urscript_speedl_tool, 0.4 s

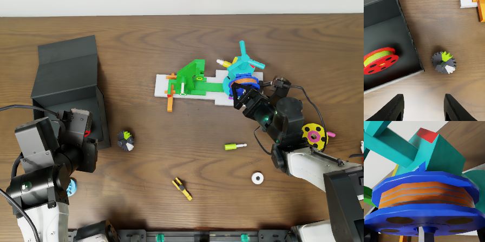R 161 780 361, -43 35 83, 68 73 5, 84. L -237 704 193, 8 82 56, 99 1 -16, 34. Camera 915, -2 94 33, 100 2 0

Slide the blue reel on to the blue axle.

speedl(in_tool([0.013, 0.000, 0.022, 0.00, 0.00, 0.00]), a=5) # right
rq_move(133) # right
speedl(in_tool([0.000, 0.000, 0.000, 0.00, 0.00, 0.00]), a=5) # left
rq_move(160) # left
